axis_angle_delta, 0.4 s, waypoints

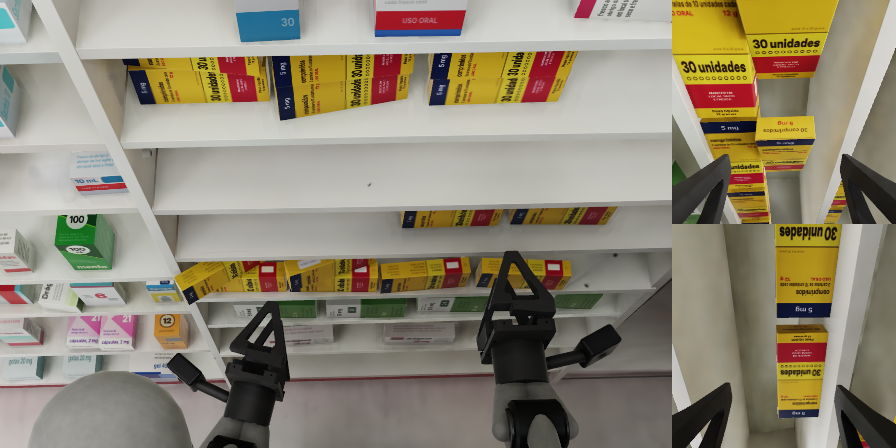R 339 -137 -92, 99 -1 -10, -10 0 -99, 67. L 331 140 -212, 97 -25 0, 0 0 100, 70. Camera 16 70 810, 40 -1 -92, -3 -100 0

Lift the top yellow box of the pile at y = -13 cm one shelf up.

right position: -0.2 0.1 -0.4; rotation: -0.95 0.18 0.26 0.2; gripper: 6.8
left position: 5.2 -2.5 -0.1; rotation: 0.19 0.96 -0.20 2.8; gripper: 6.9
